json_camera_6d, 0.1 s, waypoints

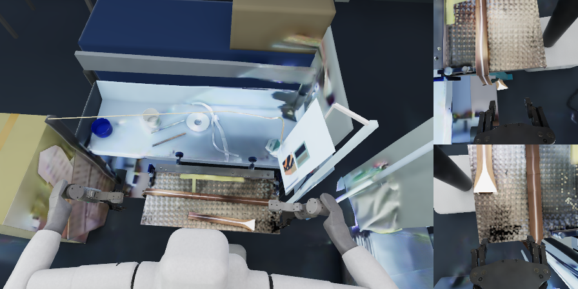R 282 325 1137, -38 36 85, 11 -90 43, 71. L -429 266 1169, 54 32 78, -7 94 -34, 54. Camera 1229, 1 -46 -89
{"right": {"position": [0.282, 0.325, 1.137], "rotation": [-0.917, -0.259, -0.304, 0.111, -0.897, 0.429], "gripper": 0.071}, "left": {"position": [-0.429, 0.266, 1.169], "rotation": [0.841, -0.125, -0.526, -0.073, 0.938, -0.340], "gripper": 0.054}}

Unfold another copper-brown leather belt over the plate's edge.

{"right": {"position": [0.262, 0.334, 1.132], "rotation": [-0.905, -0.279, -0.321, 0.119, -0.891, 0.439], "gripper": 0.072}, "left": {"position": [-0.379, 0.270, 1.155], "rotation": [0.830, -0.134, -0.542, -0.088, 0.927, -0.365], "gripper": 0.053}}
